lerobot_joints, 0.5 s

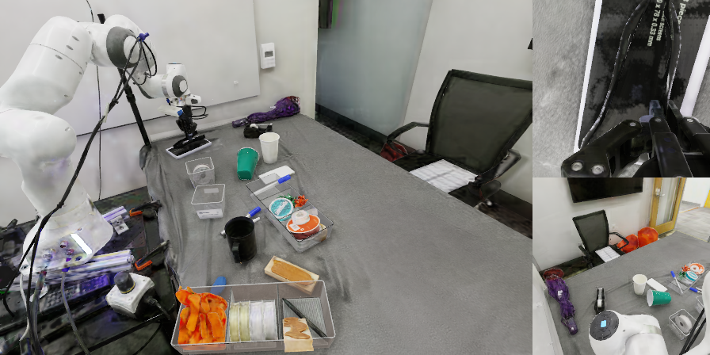R joints 44 52 10 -83 -9 130 27, 420 560 48, -7 -4 -100, -47 88 0, 5. Camera 260 -731 621, 33 75 -57, 89 -44 -7
{"j1.pos": 44.3, "j2.pos": 52.0, "j3.pos": 10.3, "j4.pos": -83.2, "j5.pos": -9.0, "j6.pos": 130.5, "j7.pos": 27.4, "grip.pos": 6}

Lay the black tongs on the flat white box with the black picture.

{"j1.pos": 44.6, "j2.pos": 54.4, "j3.pos": 10.0, "j4.pos": -81.5, "j5.pos": -9.4, "j6.pos": 131.2, "j7.pos": 27.6, "grip.pos": 34}
